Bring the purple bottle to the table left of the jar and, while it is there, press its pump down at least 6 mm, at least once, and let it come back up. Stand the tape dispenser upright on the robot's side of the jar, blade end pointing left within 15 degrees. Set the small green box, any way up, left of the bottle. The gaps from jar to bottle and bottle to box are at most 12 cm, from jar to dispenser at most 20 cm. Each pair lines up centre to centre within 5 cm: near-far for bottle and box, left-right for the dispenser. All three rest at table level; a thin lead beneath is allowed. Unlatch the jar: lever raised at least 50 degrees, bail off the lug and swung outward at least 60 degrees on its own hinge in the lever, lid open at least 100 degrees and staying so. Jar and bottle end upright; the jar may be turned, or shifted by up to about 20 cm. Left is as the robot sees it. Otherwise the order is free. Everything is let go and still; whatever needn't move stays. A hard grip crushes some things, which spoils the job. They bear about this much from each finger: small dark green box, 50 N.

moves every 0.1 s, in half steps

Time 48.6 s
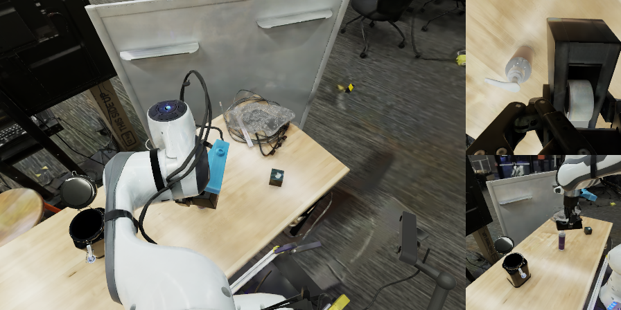C557 R471672327500600498483498401048e500587213

R415524490504470499490
R433520493504478499490
R437528486504478499490
R437536479503476497490
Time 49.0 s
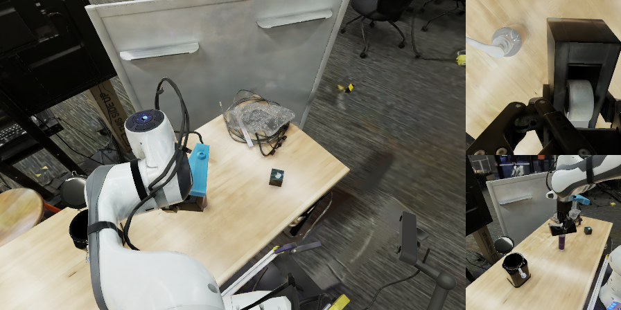C557 R461675324500600498497498400048e502587214

R431544471503472497490
R443536478503478497490
R446538473504480499490
R448542468504478499490
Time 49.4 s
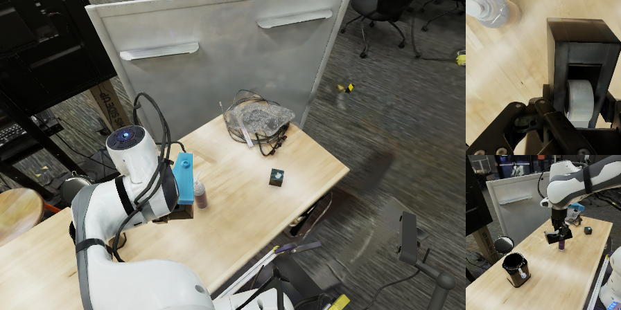C557 R453681318501600498510498400048e503587214

R444550459504476501490
R455540468504482499490
R457544463504482499490
R459546460504480499490
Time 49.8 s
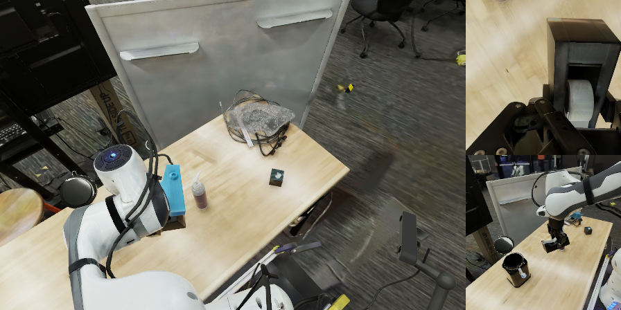C557 R446688311501600498521497402048e505587214

R454554451504478501490
R462544464504482499490
R461546460504482499490
R458548458504482501490
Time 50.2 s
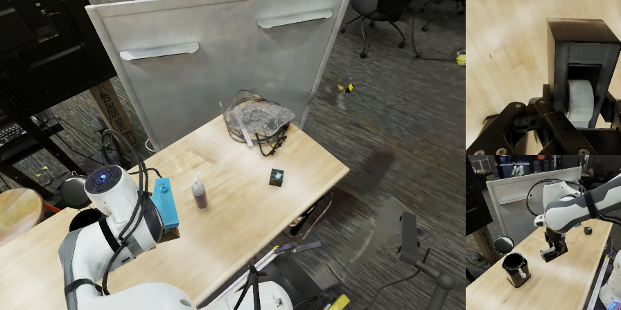C557 R441695304501600498531497405048e507587214

R452556452504478501490
R461546462504484501490
R461548460504482499490
R458550456502480499490
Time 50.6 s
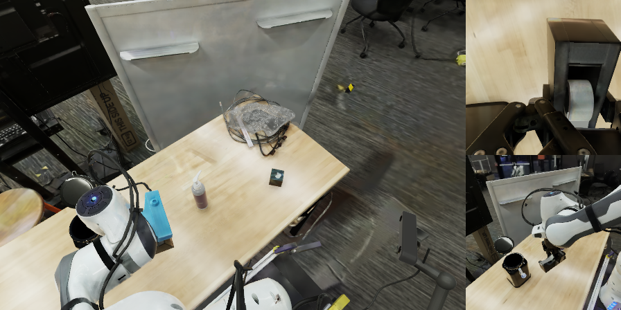C557 R436702296501600498540498408048e508586216

R451556448502478501490
R458546458502482501490
R459548456502482499490
R456550453502480499490
